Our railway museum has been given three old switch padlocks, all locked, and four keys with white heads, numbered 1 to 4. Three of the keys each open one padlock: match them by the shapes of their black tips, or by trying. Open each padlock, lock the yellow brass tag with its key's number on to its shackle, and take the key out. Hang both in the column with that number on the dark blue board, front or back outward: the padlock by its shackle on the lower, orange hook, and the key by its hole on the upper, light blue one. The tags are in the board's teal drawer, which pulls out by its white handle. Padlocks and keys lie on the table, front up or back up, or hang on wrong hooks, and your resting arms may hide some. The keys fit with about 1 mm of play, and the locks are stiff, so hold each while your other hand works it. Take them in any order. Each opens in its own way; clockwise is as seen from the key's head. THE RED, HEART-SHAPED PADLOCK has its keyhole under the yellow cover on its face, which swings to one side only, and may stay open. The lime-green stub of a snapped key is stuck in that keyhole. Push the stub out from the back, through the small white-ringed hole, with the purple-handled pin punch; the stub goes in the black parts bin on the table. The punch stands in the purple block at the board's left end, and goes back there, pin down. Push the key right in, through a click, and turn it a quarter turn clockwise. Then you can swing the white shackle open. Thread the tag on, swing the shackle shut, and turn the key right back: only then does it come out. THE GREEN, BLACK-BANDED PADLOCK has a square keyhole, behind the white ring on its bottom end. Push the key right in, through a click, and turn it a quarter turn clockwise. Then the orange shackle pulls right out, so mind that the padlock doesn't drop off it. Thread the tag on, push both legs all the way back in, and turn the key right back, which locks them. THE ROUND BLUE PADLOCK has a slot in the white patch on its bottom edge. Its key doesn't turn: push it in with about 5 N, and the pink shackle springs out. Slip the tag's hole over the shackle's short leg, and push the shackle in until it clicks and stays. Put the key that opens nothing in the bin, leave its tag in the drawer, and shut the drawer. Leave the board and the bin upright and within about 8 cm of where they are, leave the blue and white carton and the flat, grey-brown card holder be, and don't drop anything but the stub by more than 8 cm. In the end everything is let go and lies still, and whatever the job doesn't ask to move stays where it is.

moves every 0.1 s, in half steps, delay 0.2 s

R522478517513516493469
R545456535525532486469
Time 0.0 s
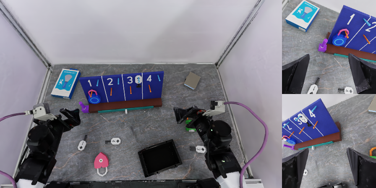C562 R547659318474524594585551510086 L421664315491530595593468518085

R526440558535538475478
R495428575546538467500
R428448587540524460500
R388464594535516455500
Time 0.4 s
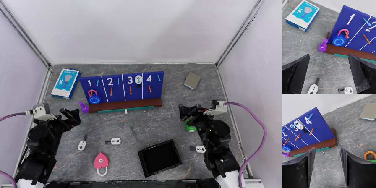C562 R547656323485517597590543506055 L421664315491530595593468518085

R371470598530512452500
R371466600532512454500
R373458597532512462500
R366466597527510467500
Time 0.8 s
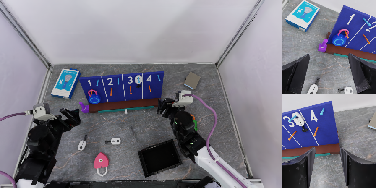C562 R523666336486519597598516511055 L421664315491530595593468518085

R381474579522506479500
R399478562518502490500
R449468538514504499500
R479456525513506503500
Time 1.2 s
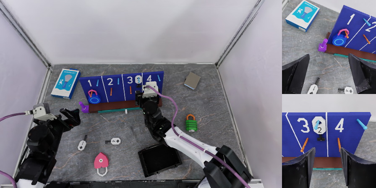C562 R501670348487515598599499513055 L421664315491530595593468518085

R495450515513506505500
R498454511512504506500
R498458511512504506500
R496458509512504506500
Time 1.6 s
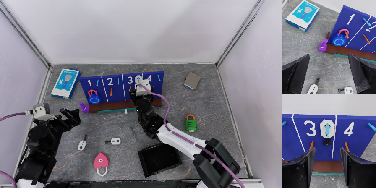C562 R499670350488514598599497513055 L421664315491530595593468518085

R496462509510504506500
R497472505507502504500
R498488500
hold
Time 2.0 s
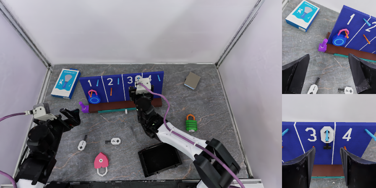C562 R499665351489509599599499511055 L421664315491530595593468518085

hold
R500504498
hold
R500504500
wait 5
R496510517
R493514532
R492516537500498502500
R493518541
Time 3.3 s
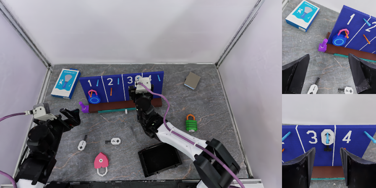C562 R498665352489509599599499511055 L421664315491530595593468518085

R498514537
R496504538
R494498528
R496498526
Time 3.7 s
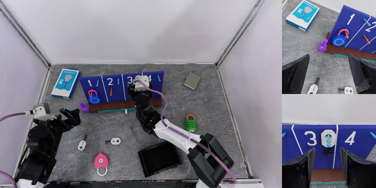C562 R498668356490510599599499510055 L421664315491530595593468518085

R497502523
R496502528
R499506529
R498506527
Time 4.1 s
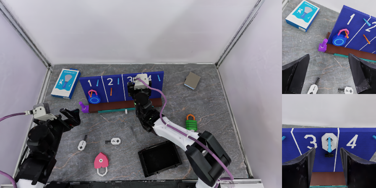C562 R497668358490509599599499511055 L421664315491530595593468518085

R499502521
R500498516
R499496513
R499496513
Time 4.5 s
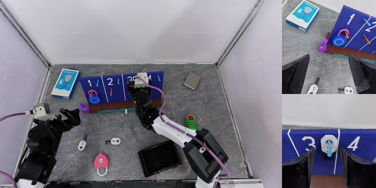C562 R497670360489510599599500511055 L421664315491530595593468518085

R501496512
R501496512
R500498510
R499500506
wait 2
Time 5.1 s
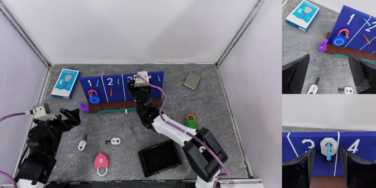C562 R497669362489509599599500511055 L421664315491530595593468518085

hold
hold
R500498500500500500460
R500500500500500500460
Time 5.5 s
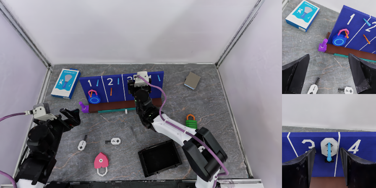C562 R497669362489509599599500511055 L421664315491530595593468518085

R500500500500500500460
R500500500500500500467
R500500500500500500467
R498500500500500500467
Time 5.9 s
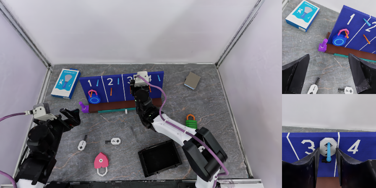C562 R497669362489509599599500511035 L421664315491530595593468518085

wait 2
R497494497
R495488495
R496484484
R497480476
R502478473
R502478473
R503478469
R506480466
R510484463
R509482461
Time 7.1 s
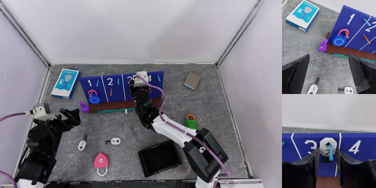C562 R496667361488508599599500512035 L421664315491530595593468518085

R509482461
R509486467
R508486472
R509488475
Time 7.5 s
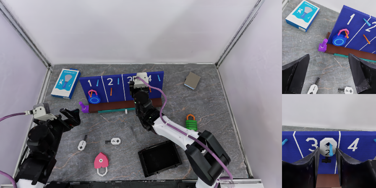C562 R496667358488508599599500512035 L421664315491530595593468518085

R509488475
R509488477
R507488478
R508490482
R506494488
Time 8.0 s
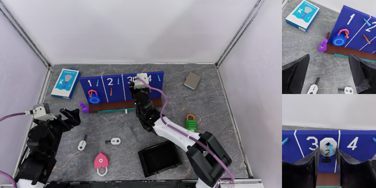C562 R497666357488508599599500512035 L421664315491530595593468518085

R503500495
hold
hold
hold
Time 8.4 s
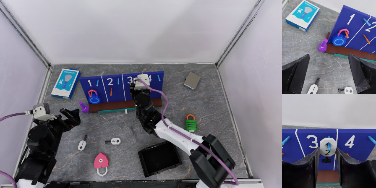C562 R497665355489508599599500511035 L421664315491530595593468518085

R500504502
R502504501
R502504501
R502504500
R502504501
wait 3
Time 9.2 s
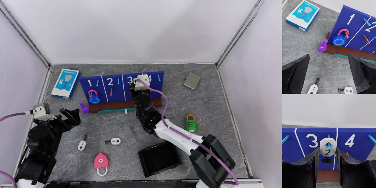C562 R498665355489509599599499511035 L421664315491530595593468518085

hold
R501498498500498500490
R501496494
R501492485
R501484479
R503478470
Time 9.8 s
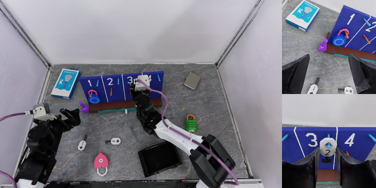C562 R498666354489509599599499511035 L421664315491530595593468518085

R502478463
R501480451
R506482445
R506526445481498496490
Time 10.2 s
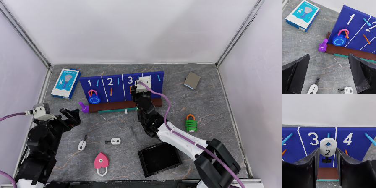C562 R498661349487507599599501513035 L421664315491530595593468518085

R509570451464498494490
R531618423435498494490
R550652386414498493490
R575636345403502498490
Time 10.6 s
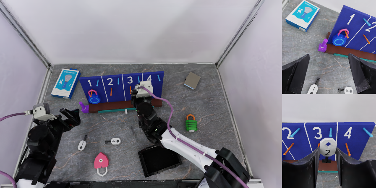C562 R499664342486515598599504514035 L421664315491530595593468518085

R588604322403508506490
R595580314406518509490
R598576309405526508490
R596580313406538501490
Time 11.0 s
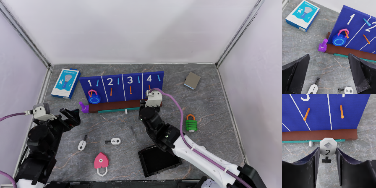C562 R511674319485553583598518507035 L421664315491530595593468518085

R593578316405544497490
R589564324412554492490
R584542331418562492490
R571530352431560487490
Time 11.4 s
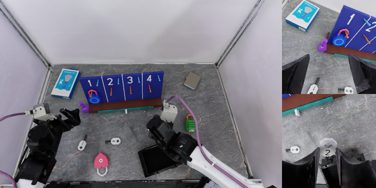C562 R521683298494579561597519484035 L421664315491530595593468518085

R562526369443554482490
R543522404459534481490
R529518430471516480490
R523536458479508482490
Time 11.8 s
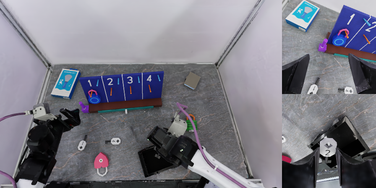C562 R527687280507592539590511458035 L421664315491530595593468518085

R520556471484504483490
R524576478486502483490
R520586481488500484490
R512584489491500488490
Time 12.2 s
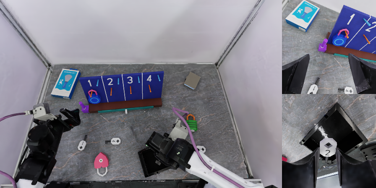C562 R528692276511594533589506455034 L421664315491530595593468518085

R506582492494500491490
R505568495494500493490
R506556492494498493490
R506544492494498493490
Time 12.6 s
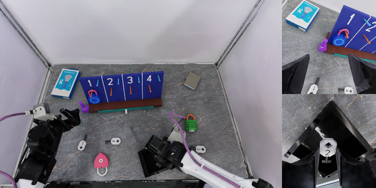C562 R529704275513594532589504454034 L421664315491530595593468518085

R510542491494498491490
R514534489493498489490
R516524488491498488490
R515516486491498488490
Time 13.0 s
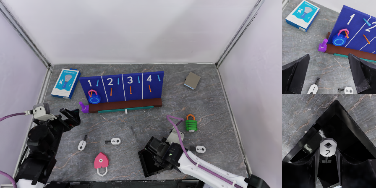C562 R527709276510594533589506454034 L421664315491530595593468518085

R519512485491498488490
R519512485491498486490
R521512483491498486490
R521512483491498488490
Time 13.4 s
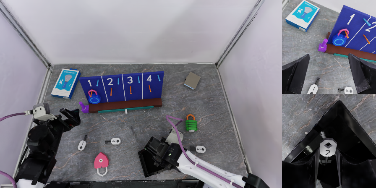C562 R527710276511594533589506454034 L421664315491530595593468518085

R517506486493498489490
R514502491496500493490
R511500493497500495490
R505500497
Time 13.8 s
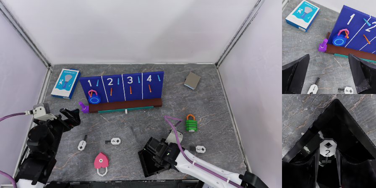C562 R529711275514594531589502454034 L421664315491530595593468518085

hold
hold
hold
hold
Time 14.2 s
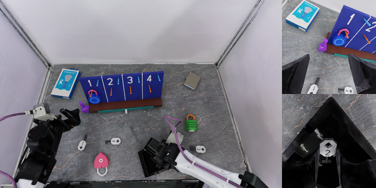C562 R529711274515594530589500454034 L421664315491530595593468518085

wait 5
R499498502500500500514
R499498502500500500510
R499498502500500500509
R499496502
R497496503
R497496503
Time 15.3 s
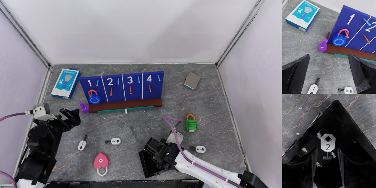C562 R530711274516594530589500454044 L421664315491530595593468518085

R497498503
hold
hold
hold
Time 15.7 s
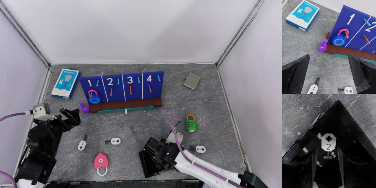C562 R529710274515594530589500454044 L421664315491530595593468518085

R500464502
R500430502
R500400500
R505386495
R516388488
R523392484497500495500
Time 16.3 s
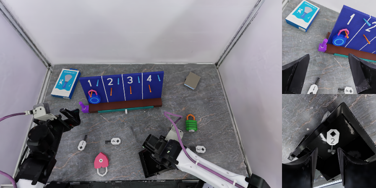C562 R526695277512594532589504455044 L421664315491530595593468518085

R519432477489494496511 L482494502504486501460
R514466470484490502511 L466490504507472503460
R522498472478492509508 L485494507511468502461
R528506481473498518500 L515500513513470501487
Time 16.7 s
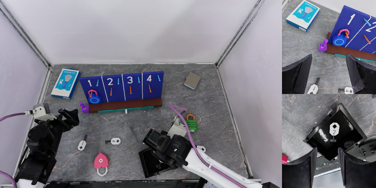C562 R526685276512594531590504456054 L419664315488529595592469522047

R553510498475510526500 L582532518506488501492
R571520504474518531500 L619556520499500502500
R583530512479528534500 L636580520491504506500
R581534522484532537500 L636592520486506511500
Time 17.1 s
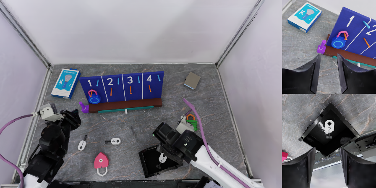C562 R535685276506598519585505447054 L431667317486528595593470523035

R591542537492544535500 L626596520483504516500
R600548549499554533500 L623582525487504515500
R622562558506576525500 L623568535489504515500
R642572564510594516500 L622570538488506517500
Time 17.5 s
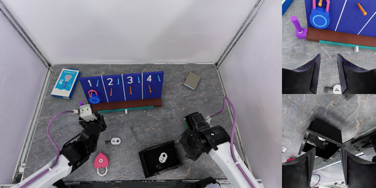C562 R553690281497599511562510422054 L454689319491543590598486517035

R642588535499604502500 L614568541490506517500
R635600508487608495500 L609566545490506517500
R579588486481574498500 L581546541494502512500
R535572475482542500500 L557528534498498509500
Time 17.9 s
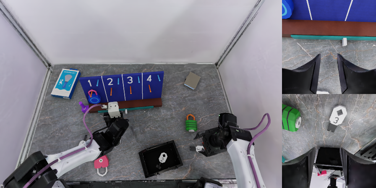C562 R576701286498600508513508401054 L474703325493550586599497510035

R507544486490516500500 L524508517501496506500
R500526492498506499500 L508498506503496503500
R501516496 L498496499501496504500
R501514494 L495496497501496506500
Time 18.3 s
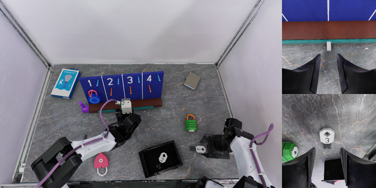C562 R580709284498600500495500400054 L481707330493551586600498509035

R498514492 L495496497501496506500
R498512492 L495496497501496506500
R499510494 L497496497
L500496498
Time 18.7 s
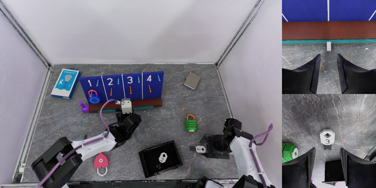C562 R580710283498600500494499400054 L481707330492551586600500510035

hold
hold
hold
hold
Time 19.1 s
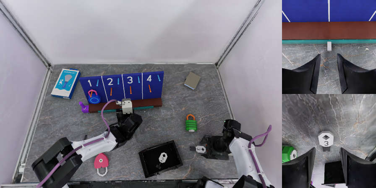C562 R580710283499600501494501400054 L481706330490550586599501511035

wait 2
R500512502 L502512510
R503522503 L502520516
R503528505500502498500 L503526522501502498500
R503524505 L501514520
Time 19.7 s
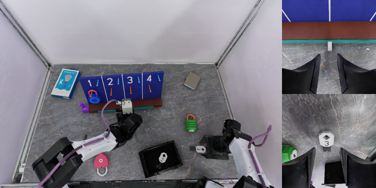C562 R580712283500600501494501400054 L481709330489551585599502511035

R504518507 L503506524503502493500
R504516507 L503502524503502495500
R503516503 L502508524
R500518500 L503512524501504496500
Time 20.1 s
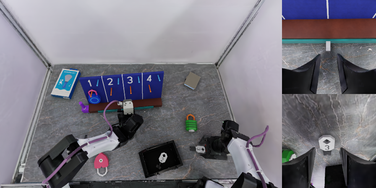C562 R580714284501600502493502400054 L481711331489550586599501512035

R500518500 L503510524501506496500
R500516502 L505506523501506496500
R502512501 L505502519501506496500
R502508501 L506498515501506496500
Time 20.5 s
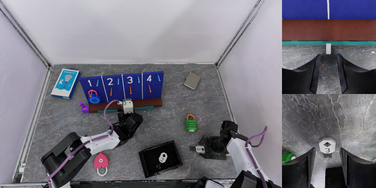C562 R580716284501600501493501400054 L481713333489551586599502512035

R502506501 L507496513501506496500
R500506500 L505496513501506496500
R500506498 L505496511501506496500
R500504498 L502496510
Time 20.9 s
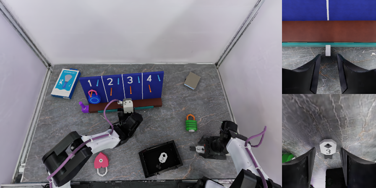C562 R581716284501600502493502400054 L481713333490550586599501511035

L503498505
hold
hold
hold
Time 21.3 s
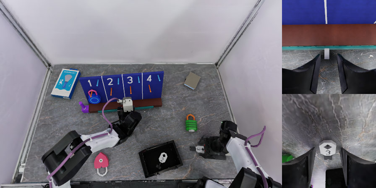C562 R580717284500600501493501400054 L482713335492550586600499509035

L497502497
L497502497
L497502497
L495502497
L495502497
L495502497
L497502497
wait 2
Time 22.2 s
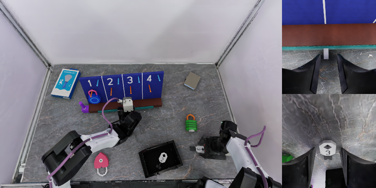C562 R580717284500600501493501400054 L482713335493550586600499509035

hold
R500500500500500500460 L498498500500498500466
R500500500500500500460 L498498500500498500466
R500500500500500500460 L498498500500498500479
R500500500500500500468 L507496503501500496491
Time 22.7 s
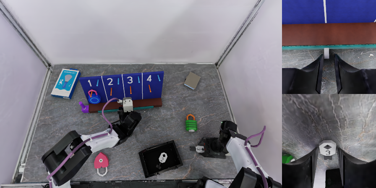C562 R581717284500600501493501400033 L481713335491550586599501510010

R500500500500500500468 L507496503501500496491
R500500500500500500468 L507496503501500496491
L509498475
L513498448
L509498451
L510498436
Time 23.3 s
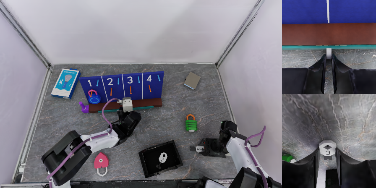C562 R581717284500600501493501400033 L481713333491550586599500510010

L510498438
L510498436
L509498449
L509496457
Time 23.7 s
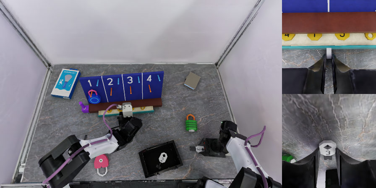C562 R581717284500600501493501400033 L481713325491550586599500510010

L507496461
L509496459
L507496459
L508496463
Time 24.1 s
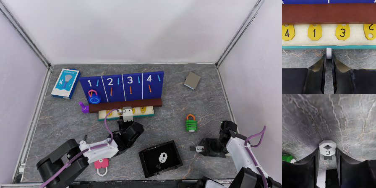C562 R581717284500600501493501400033 L482713322491550586599500510010

L508496465
L506496466
L507496468
L506496474
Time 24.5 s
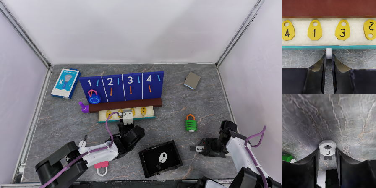C562 R581717284500600501493501400033 L482713318491550586599500511010

L506496480
L507496484
L507496484
L505496487
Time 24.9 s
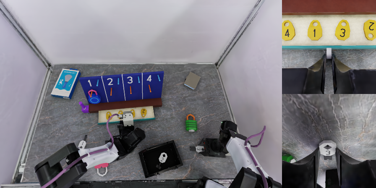C562 R581717284500600501493501400033 L482713317491550586599500511010

L504496491
L505496497
L504496501
L504496501
